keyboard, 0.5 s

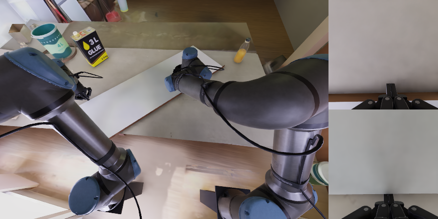R 109 736 555, 1 100 0, 82 0 58, 1. L -579 736 515, 0 100 0, 82 0 57, 1. Camera 758, -4 87 49, 100 5 0

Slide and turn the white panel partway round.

R> d4 w29 q4 l1 x1 L> d7 s15 q3 x1
